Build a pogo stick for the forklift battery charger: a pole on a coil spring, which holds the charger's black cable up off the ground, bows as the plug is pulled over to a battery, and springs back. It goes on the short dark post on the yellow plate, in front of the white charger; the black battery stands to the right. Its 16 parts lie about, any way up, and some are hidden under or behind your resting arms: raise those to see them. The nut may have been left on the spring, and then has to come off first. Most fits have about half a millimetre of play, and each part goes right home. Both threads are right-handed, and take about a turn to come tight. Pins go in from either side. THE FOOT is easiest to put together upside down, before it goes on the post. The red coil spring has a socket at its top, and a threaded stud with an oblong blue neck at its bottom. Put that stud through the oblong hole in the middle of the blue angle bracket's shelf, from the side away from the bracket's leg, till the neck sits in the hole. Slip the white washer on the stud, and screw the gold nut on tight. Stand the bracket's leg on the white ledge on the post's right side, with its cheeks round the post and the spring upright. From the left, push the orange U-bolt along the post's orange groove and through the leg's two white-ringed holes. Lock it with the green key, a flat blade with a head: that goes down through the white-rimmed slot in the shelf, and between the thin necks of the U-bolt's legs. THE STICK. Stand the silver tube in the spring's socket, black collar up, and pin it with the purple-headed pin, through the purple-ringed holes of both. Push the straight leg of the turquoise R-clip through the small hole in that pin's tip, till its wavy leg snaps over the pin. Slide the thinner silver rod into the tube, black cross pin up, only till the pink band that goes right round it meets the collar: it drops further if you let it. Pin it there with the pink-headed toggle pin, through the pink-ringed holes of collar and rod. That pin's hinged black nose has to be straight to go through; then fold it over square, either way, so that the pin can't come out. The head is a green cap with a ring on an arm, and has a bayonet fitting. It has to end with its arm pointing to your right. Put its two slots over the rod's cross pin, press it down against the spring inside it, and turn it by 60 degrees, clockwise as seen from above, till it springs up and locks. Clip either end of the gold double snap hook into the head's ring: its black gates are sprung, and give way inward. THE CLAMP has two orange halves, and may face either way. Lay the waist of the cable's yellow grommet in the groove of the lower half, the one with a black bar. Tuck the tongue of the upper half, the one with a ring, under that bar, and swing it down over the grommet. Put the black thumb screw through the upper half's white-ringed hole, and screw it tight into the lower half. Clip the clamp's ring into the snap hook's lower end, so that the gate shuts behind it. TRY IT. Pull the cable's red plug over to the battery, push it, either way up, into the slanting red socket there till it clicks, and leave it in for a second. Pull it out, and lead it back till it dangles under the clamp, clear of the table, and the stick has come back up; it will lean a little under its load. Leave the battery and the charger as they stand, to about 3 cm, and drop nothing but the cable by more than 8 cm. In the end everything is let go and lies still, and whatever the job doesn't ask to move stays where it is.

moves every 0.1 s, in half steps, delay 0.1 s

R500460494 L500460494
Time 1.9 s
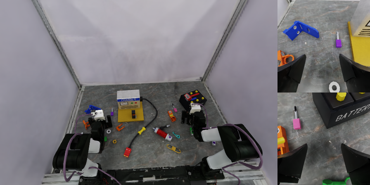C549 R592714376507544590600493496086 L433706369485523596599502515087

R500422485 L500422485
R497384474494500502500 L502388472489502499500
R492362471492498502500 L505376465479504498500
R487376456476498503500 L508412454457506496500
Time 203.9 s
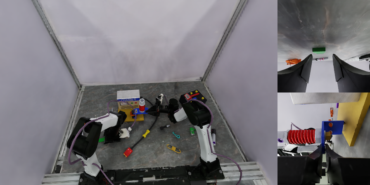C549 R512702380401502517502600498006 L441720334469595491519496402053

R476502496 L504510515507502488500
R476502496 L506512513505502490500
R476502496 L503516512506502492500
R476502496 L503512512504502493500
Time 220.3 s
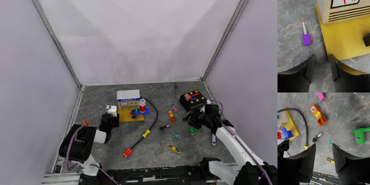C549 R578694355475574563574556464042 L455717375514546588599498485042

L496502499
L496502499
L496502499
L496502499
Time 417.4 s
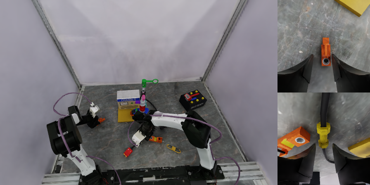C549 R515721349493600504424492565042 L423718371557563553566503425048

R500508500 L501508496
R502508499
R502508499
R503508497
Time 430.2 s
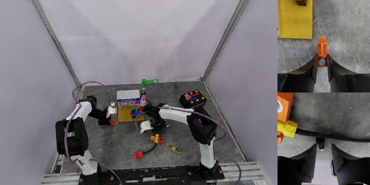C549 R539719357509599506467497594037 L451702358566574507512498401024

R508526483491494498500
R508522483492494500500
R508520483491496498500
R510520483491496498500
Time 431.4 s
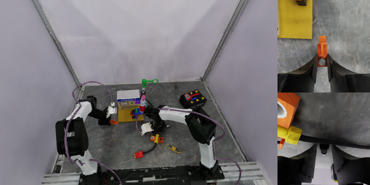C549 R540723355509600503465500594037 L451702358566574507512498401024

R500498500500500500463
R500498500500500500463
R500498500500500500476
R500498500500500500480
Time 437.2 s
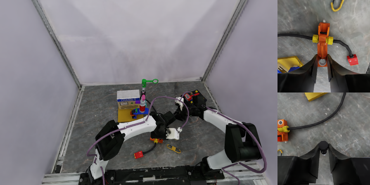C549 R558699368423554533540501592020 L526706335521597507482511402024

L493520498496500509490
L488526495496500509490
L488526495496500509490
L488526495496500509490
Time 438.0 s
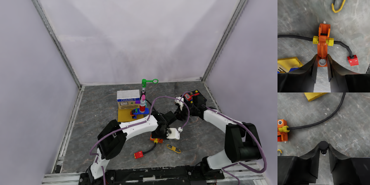C549 R558699368423554533540501592020 L526707335519598506482509402024

L494502500
L495502497
L495502497
L496502499
hold
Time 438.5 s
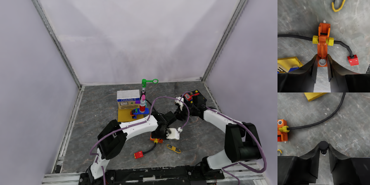C549 R558699368423554533540501592020 L526708335518598506482509402024

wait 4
L502496499
L502496499
L502498499
L504500499500500500490
L503502497
L504502499
L504502499
L504502499
L504504499
L506504498
L506506498498498501490
L508506500
L510506499498500501490
L512508499
L512508499
L512508499
L512508499
L510508499
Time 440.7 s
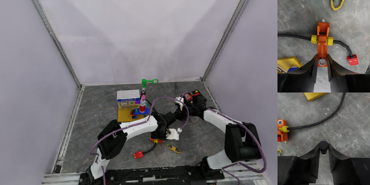C549 R558699368423554533540501592020 L525709334517598506482509402024

L512506499
L510500499
L508498500
L504498499
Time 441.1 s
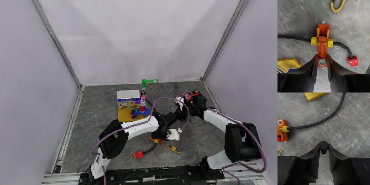C549 R558699368423554533540501592020 L526710334517598505482508402024

L504498499
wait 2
L502498499500502500490
L501498498
hold
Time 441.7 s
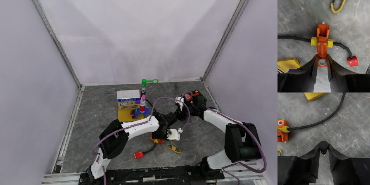C549 R558699368423554533540501592020 L526709334517598505482508402024

L499498498501502502490
L499498498
L497498497501502504490
L497500497
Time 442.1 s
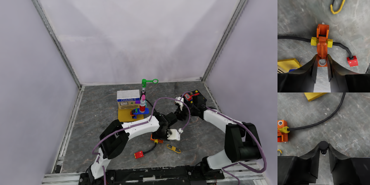C549 R558699368423554533540501592020 L527709334517598505482508402024

L499502498501504504490
hold
L501504502499504504490
L501504504499506502490
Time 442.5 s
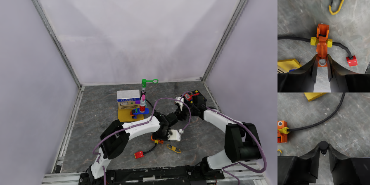C549 R558699368423554533540501592020 L527709334516599505481508402024

L503506503497508503490
L503506503497510503490
L503506503495510504490
L501504502497508503490
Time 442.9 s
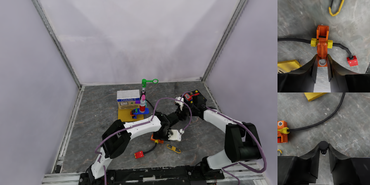C549 R558699368423554533540501592020 L528710334515599503479506402024

L499504502496506501490
L496504501
L496502501
L496502501
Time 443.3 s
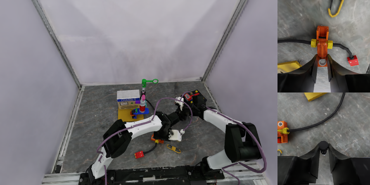C549 R558699368423554533540501592020 L529710334515599502477505403024

L496504501
L496502501
hold
hold
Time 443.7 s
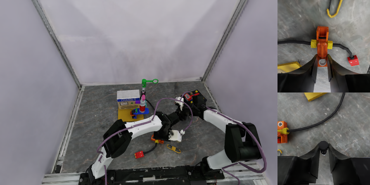C549 R558699368423554533540501592020 L529710334515599501475505403024

hold
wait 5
L500504500498504494490
L502506501494508487490
L502508501493510481490
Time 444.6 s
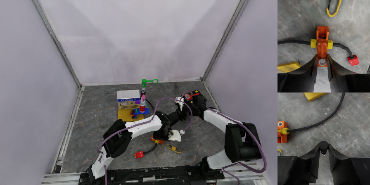C549 R558699368423554533540501592020 L529710334515599500475504403024

L501510502491512476490
L499506502492510473490
L496506501492510471490
L496506501492508471490
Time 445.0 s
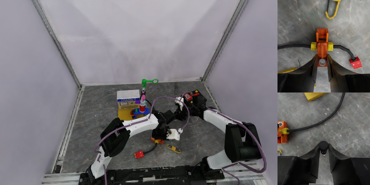C549 R558699368423554533540501592020 L529712334525597493471501404024

L496506501494506471490
L496506501494506471490
L498506499494506471490
L498508499494504471490
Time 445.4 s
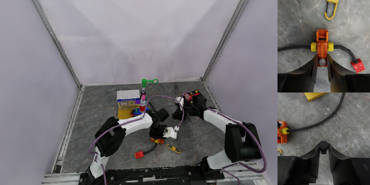C549 R558699368423554533540501592020 L528713335538592487470499405024

L498508499496504470490
L498508499496504470490
L499508498496504470490
L499510498496504470490
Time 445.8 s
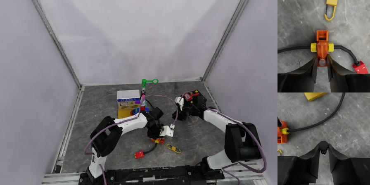C549 R558699368423554533540501592020 L528713335549585482469498405024

L499510498495502468490
L499510498496502470490
L499510496496502470490
L501514496497504476490
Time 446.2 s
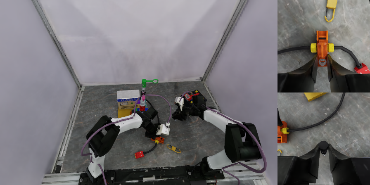C549 R558699368423554533540501592020 L527714335560577479470498405024

L503518495498504478490
L505520494502504485490
L504520493504504491490
L503520495505504494490
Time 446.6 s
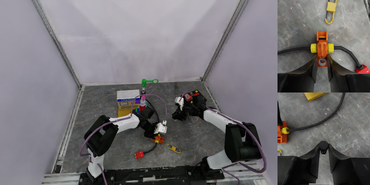C549 R558699368423554533540501592020 L527714335567571477470497405024

L499518496505504496490
L499518496505504496490
L501518496505504496490
L499518496
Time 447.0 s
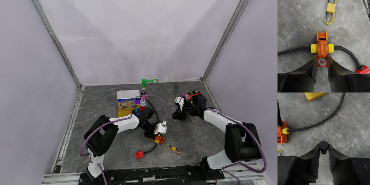C549 R558699368423554533540501592020 L527714335568569477469499405024

L497516497
L497516497
L496516495
L494518495
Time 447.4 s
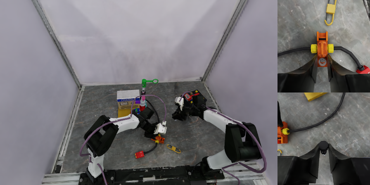C549 R558699368423554533540501592020 L528714335569569477468499405024

L495516497
L495518497
L497512497505500503490
L499508498506500505490
L499504498508500506490
L501500502509500508490
L502500501509500508490
L504500501509500508490
L506502500508500506490
L508502500508500506490
L506504500506500500490
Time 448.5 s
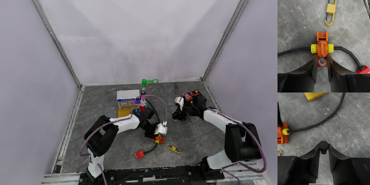C549 R558699368423554533540501592020 L528714335568570477468500405024

L504506501503500495490
L504506501501500489490
L502508501500500485490
L501510498497500482490
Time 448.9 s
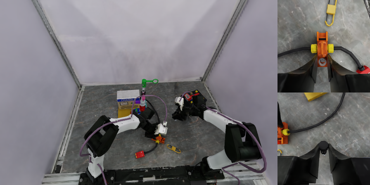C549 R558699368423554533540501592020 L528714335569569477468501405024

L499510498496500480490
L499512498497500482490
L499516498497500484490
L499518498499500488490
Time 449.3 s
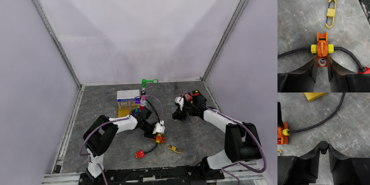C549 R558699368423554533540501592020 L528714336575561475468501405024

L499520498499500490490
L498522499
L498522499
L498522499
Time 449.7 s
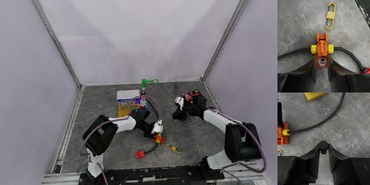C549 R558699368423554533540501592020 L529713336578556474467502406024

L497522497
L497522497
L495522497
L493520498
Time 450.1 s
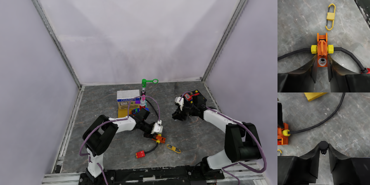C549 R558699368423554533540501592020 L529714335579555474467503406024

L494520500498496507490
L493520498498496507490
L491520498498496507490
L492520500498496507490
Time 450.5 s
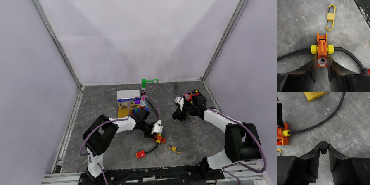C549 R558699368423554533540501592021 L529714335580554474467504406024

L491520498498496507490
L491520498498496507490
L493514498500498506490
L496506499502498506490
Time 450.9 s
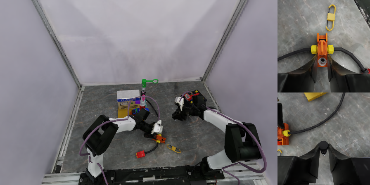C549 R558699368423554533540501592021 L529714336580554474467504406024

L498500499504498505490
L500494500504498507490
L500494500508498514490
L502492499510498520490
L504488499512498526490
L501488498513496530490
L498488499513496532490
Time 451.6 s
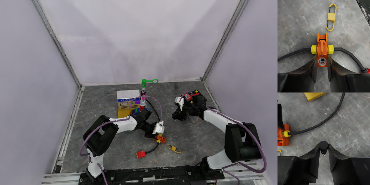C549 R558699368423554533540501592021 L530713336578558475467504406024

L495488497512496534490
L495490497510496528490
L495494497506496521490
L495496497504498513490
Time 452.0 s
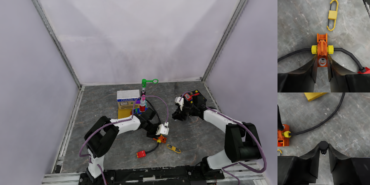C549 R558699368423554533540501592021 L532713335570568479467506406024

L498492501500498508490
L499494498500498508490
L501494498500498508490
L501494498500498506490
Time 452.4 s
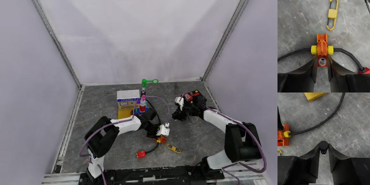C549 R558699368423554533540501592021 L532713335569570480466506406024

L501494498500498506490
L499494498500498506490
L501494498500498506490
L501494498500498506490
L499494498
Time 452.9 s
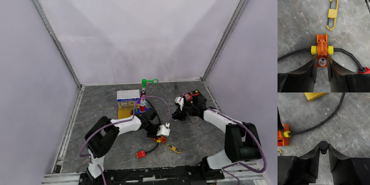C549 R558699368423554533540501592021 L532713335568571480466506406024

L499494498
L499496498
L500496500
L500496500
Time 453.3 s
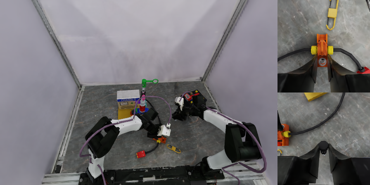C549 R558699368423554533540501592021 L532713335566572481467506406024

L500496500
L500496500
L500496500
L500496500
L500496500
L500496500
L501498502495500491490
L501500502492502486490
L502500499489504478490
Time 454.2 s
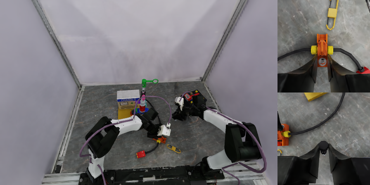C549 R558699368423554533540501592021 L531713335566572481467505406024

L502504499488504472490
L503508497487506470490
L505508496489508468490
L505506496489508468490
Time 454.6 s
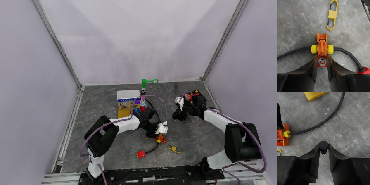C549 R558699368423554533540501592021 L531713336573565477468502405024

L505506494491508467490
L505506494492508467490
L505508494492506467490
L505510494494506471490
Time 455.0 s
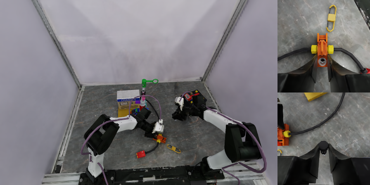C549 R558699368423554533540501592021 L530713336579556473467501406024

L507512494495506474490
L506514492499506484490
L504514493501504489490
L504502493501504489490
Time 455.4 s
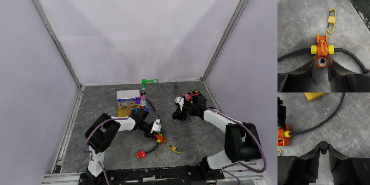C549 R558699368423554533540501592021 L531715336584547471467501406024

L502502493500504492490
L502502493500504492490
L502502491500504492490
L500502494500504494490
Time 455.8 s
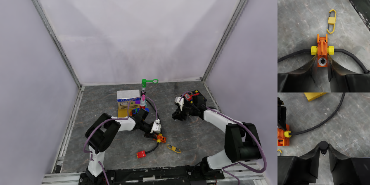C549 R558699368423554533540501592021 L531715336584546471466502406024

L498502494
L499502496
L499502496
L499504496
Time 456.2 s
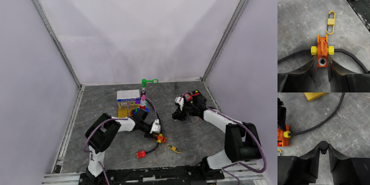C549 R558699368423554533540501592021 L531715336585543470465503406024

L497504497
L498502499
L498504499
L498504499
L498502499
L498504499
L498504499501500502514
L498504499499500502513
L498502499499500502513
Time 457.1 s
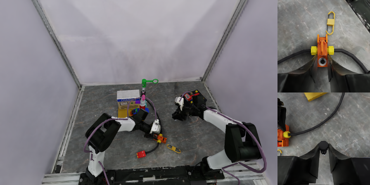C549 R558699368423554533540501592021 L531715335585543469465503406029

hold
L503494503
L503494503
L503492503
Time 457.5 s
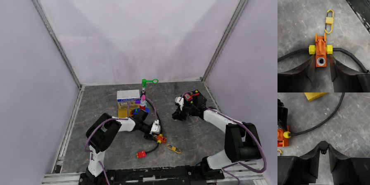C549 R558699368423554533540501592021 L531716335584543469465501406036

L481474512
L459454518
L445438524503498497500
L434424525504488493500
L431422522505482488500
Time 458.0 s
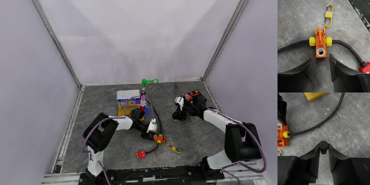C549 R558699368423554533540501592021 L524714337584545470467498406036

L430434516504478486500
R483496492502500501490 L421458508499472488500
R469494486505500503490 L418472511497470488500
R457492481507500502490 L423474514496468487500
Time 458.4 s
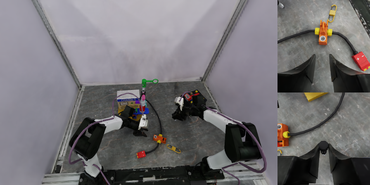C549 R557699368422554533539500592021 L511707339589542482480501402036

R455488473507502502490 L425478522500468485500
R458480477509506504490 L426482524502466485500
R461478480510506505490 L429490522502468485500
R463480480510508507490 L429500522502468485500
